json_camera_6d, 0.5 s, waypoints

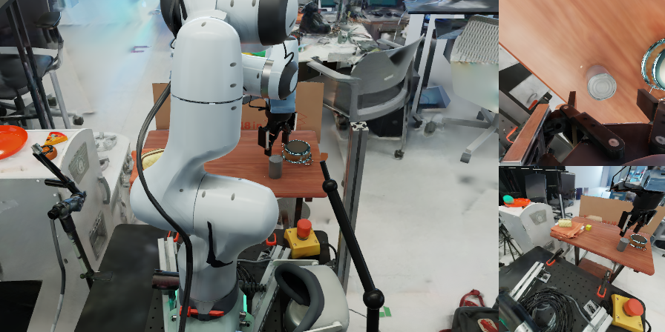R 81 -53 1309, -1 79 62, 67 -45 59, 75. Camera 845, 0 -80 -60
{"arm": {"position": [0.081, -0.053, 1.309], "rotation": [-0.740, -0.424, 0.522, 0.672, -0.452, 0.587], "gripper": 0.075}}

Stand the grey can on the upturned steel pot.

{"arm": {"position": [0.080, -0.010, 1.340], "rotation": [-0.736, -0.407, 0.542, 0.677, -0.432, 0.596], "gripper": 0.075}}
